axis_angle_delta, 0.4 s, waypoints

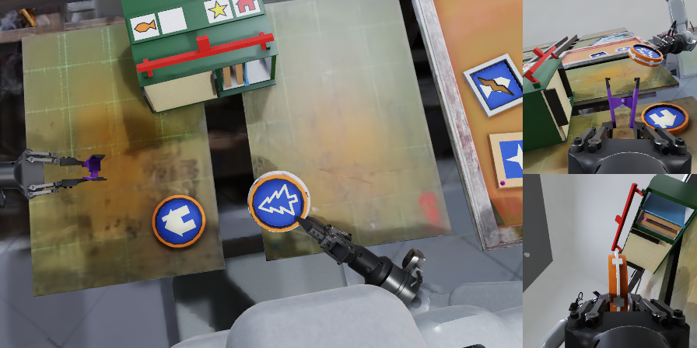R 265 -102 102, 69 71 15, 40 -20 -89, 27. L 426 291 128, -2 -93 -38, -98 9 -17, 30. Camera 112 5 1153, 24 -4 -97, -18 -98 0

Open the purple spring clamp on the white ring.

right position: -7.6 -5.4 -4.8; rotation: 0.50 0.77 -0.39 23.3; gripper: 0.0
left position: 0.0 0.0 0.0; rotation: -0.90 -0.24 -0.36 0.1; gripper: 0.0
